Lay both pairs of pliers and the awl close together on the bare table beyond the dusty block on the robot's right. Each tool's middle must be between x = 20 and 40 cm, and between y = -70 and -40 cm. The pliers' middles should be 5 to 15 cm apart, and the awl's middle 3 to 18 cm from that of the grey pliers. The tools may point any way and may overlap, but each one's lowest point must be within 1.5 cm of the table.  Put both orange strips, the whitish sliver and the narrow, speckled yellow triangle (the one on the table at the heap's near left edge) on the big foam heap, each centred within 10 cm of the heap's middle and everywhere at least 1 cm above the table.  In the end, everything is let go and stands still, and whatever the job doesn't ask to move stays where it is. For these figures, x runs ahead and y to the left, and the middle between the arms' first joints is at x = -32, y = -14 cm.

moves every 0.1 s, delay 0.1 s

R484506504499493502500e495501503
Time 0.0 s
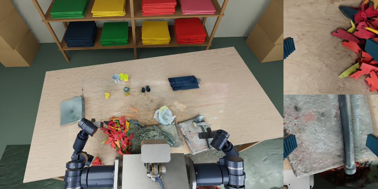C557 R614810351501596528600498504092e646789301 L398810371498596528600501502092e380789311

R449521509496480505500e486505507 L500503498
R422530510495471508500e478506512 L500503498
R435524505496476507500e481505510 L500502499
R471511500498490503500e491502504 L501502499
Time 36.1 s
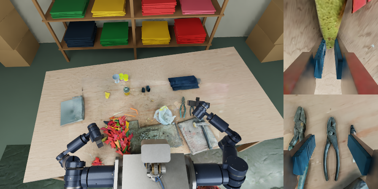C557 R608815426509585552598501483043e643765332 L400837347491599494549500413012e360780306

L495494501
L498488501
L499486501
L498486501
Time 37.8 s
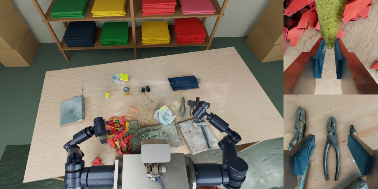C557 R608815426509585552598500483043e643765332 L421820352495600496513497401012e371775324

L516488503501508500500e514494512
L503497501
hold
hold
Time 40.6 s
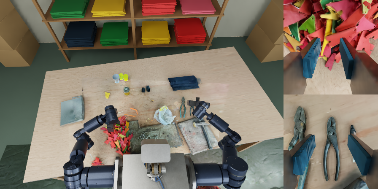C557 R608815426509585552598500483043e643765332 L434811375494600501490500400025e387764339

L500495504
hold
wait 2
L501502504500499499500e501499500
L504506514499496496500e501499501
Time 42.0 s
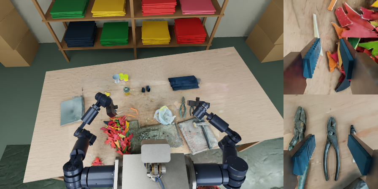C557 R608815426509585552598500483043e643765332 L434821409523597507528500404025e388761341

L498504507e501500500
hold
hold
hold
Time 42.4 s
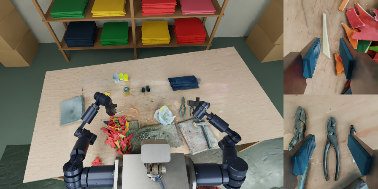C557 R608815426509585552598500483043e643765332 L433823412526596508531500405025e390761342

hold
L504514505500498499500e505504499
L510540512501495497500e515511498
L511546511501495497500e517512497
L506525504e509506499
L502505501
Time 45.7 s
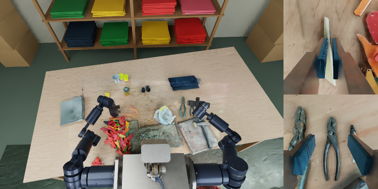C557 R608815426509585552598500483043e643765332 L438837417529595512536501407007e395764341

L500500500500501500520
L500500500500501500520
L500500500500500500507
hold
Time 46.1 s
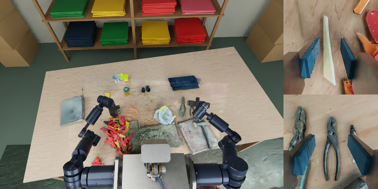C557 R608815426509585552598500483043e643765332 L437837416529595511535500406027e395764341

hold
hold
L497500499499499501500
L495500499499498503500
L494500499499499503500
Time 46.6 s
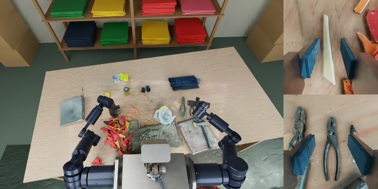C557 R608815426509585552598500483043e643765332 L437838416528595511536500407027e395764341

L495500499499499502500
L496500499499499502500
L496501498499499502500
L496500499
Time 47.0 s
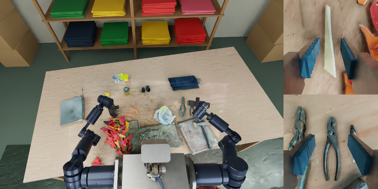C557 R608815426509585552598500483043e643765332 L434838416524596510538500407027e395763341

L497500499499499501500
L497500499
L497500499500499502500
L497500500
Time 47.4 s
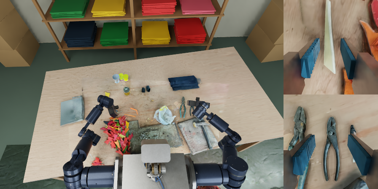C557 R608815426509585552598500483043e643765332 L433838415523597509539500408027e395763342

L498500499
L498500499499499501500
L498500499
L498500500
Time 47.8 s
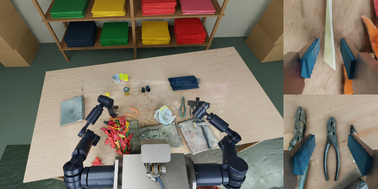C557 R608815426509585552598500483043e643765332 L432838415521597509541500409027e395763342

L497501500500499501500
L498500499
L499501499
L500502500
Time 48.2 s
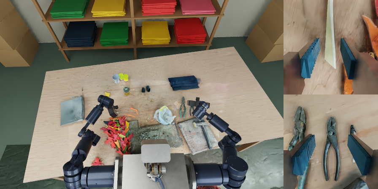C557 R608815426509585552598500483043e643765332 L432838415520598509541500409027e395763342

L500502500
hold
hold
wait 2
L500501500499500500482
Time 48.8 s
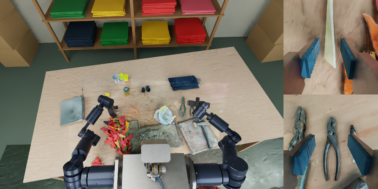C557 R608815426509585552598500483043e643765332 L431838415520598509541500409027e395763342

L500501500499500500482
L500500500500500500492
L501501498
hold
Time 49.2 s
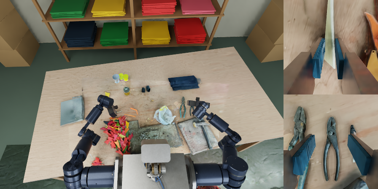C557 R608815426509585552598500483043e643765332 L431838415520598509542500409013e395763342

hold
L500500500500500500505
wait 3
L500497497500503500500e497500500
L504488490500511499500e490498499
L507478480500520498500e482496499
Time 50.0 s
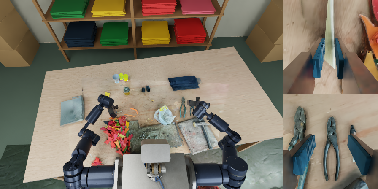C557 R608815426509585552598500483043e643765332 L432836414520598508537500407013e393762342

L508472467500528497500e475495497
L507470454498534496500e471493496
L503473445497536497500e472491496
L500477443497534498500e474492495
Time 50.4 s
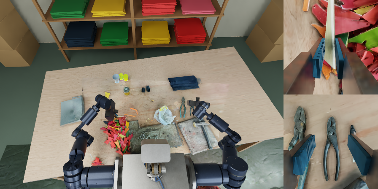C557 R608815426509585552598500483043e643765332 L436825398526597496493498400013e384760340

L496483450496528498500e479493495
L496490468497517499500e488495497
L498497488499506500500e495498499
L500499498
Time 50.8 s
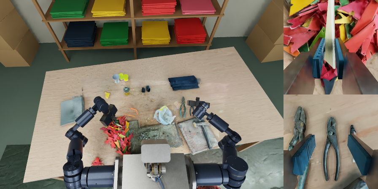C557 R608815426509585552598500483043e643765332 L436819381524596484460495408013e377758339

hold
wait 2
L500503497501501501500e498504498
L501510490504502503500e495511492
L503514484507502504500e493517488
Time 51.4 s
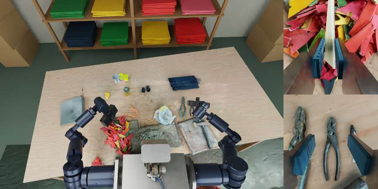C557 R608815426509585552598500483043e643765332 L436819380523596485459496409013e376758338

L503512485506502503500e493514489
L501506493e497506495
hold
hold
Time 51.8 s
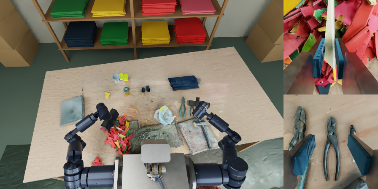C557 R608815426509585552598500483043e643765332 L437823375519598491457500410013e374763335

hold
hold
L500500500500500500519
L500500500500500500519
L500500500500500500507
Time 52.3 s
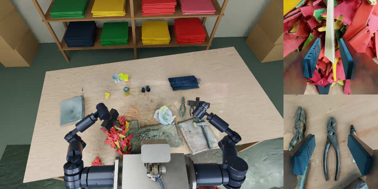C557 R608815426509585552598500483043e643765332 L437823375519598491457500410028e374763335

hold
hold
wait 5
L508492511500496498500e505495506
L525473534500486494500e518483517
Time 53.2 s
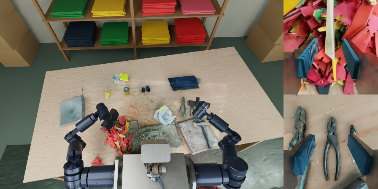C557 R608815426509585552598500483043e643765332 L437823376520598491458500409032e375762336

L539457550500480491500e527474524
L534461540500485492500e523476520
L516481517501494496500e510488509
L504496503
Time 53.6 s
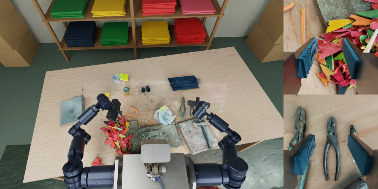C557 R608815426509585552598500483043e643765332 L449809391531595496479503402032e382754343

hold
hold
hold
L501501503e503499501
L505506509500499500500e509499503
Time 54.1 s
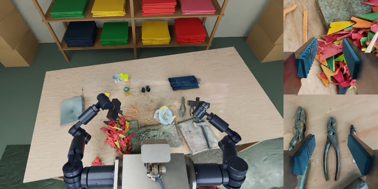C557 R608815426509585552598500483043e643765332 L449809392531595497479503402032e383754343

L509512517500497500500e516500505
L513517522500496500500e523501506
L514521525500496500500e528500507
L515525525500496501500e531499506
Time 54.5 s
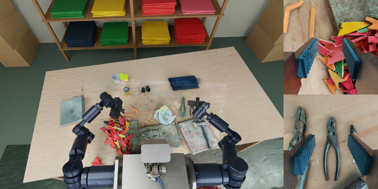C557 R608815426509585552598500483043e643765332 L453815399531595498484503401032e390754345

L514529522499496502500e534498506
L513530517499497503500e534497504
L511529511500498503500e532497503
L509527507500499504500e528497501
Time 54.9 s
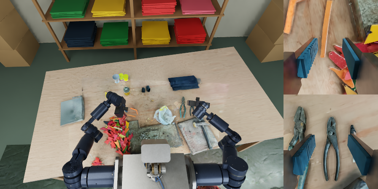C557 R608815426509585552598500483043e643765332 L457828408528596498489502401032e404753347

L506523503500500504500e526496501
L505517501500500503500e519497500
L502511500e512498500
L501503500e506498500
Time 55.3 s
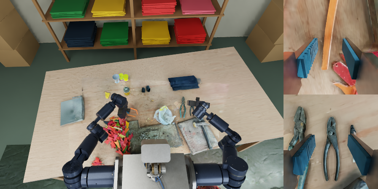C557 R608815426509585552598500483043e643765332 L459837409523597498490501401032e412752348

hold
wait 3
L501501499
L502502500500501500500
L502502500e508495501
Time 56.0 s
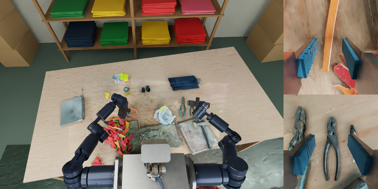C557 R608815426509585552598500483043e643765332 L460837409523597498489501401032e413752348

L502501499499501501500
L501501500
L503501500
L502501500500501500500
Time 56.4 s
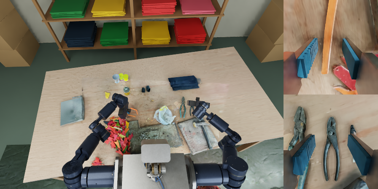C557 R608815426509585552598500483043e643765332 L460838409522598497488500401032e416750348

L502501500
hold
hold
hold
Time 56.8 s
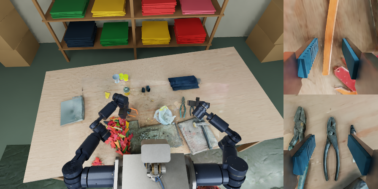C557 R608815426509585552598500483043e643765332 L460838409522598497487500401031e418749348

hold
L500500500500501499476
L500501500500501499476
L500500500500500500490
hold
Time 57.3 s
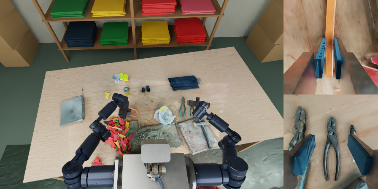C557 R608815426509585552598500483043e643765332 L461838409523597497486500401010e418749348

hold
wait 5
L500499501e498501500
L498495503501500499500e493502500
L496490506502500499500e483504501
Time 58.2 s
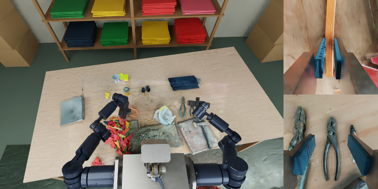C557 R608815426509585552598500483043e643765332 L461837410523597497486501401010e417749348

L492487506502500499500e479503501
L492482504503500498500e473503501
L490481500503501498500e467503500
L488481493501503498500e467501499
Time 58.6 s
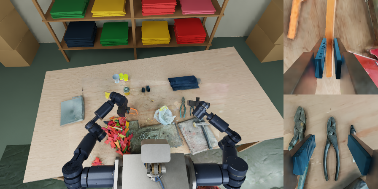C557 R608815426509585552598500483043e643765332 L459831412526597501486505401010e408750349

L487481487500504498500e466500498
L487483478500505499500e463500496
L485485470499506500500e462499495
L484488463497507501500e464497493
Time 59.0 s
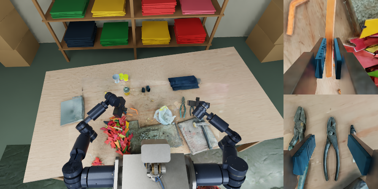C557 R608815426509585552598500483043e643765332 L455823404528596500480506402010e393750347

L483490457496507502500e466496492
L483493454495507502500e467496491
L483495454495507502500e470496491
L483496456495506502500e474496491
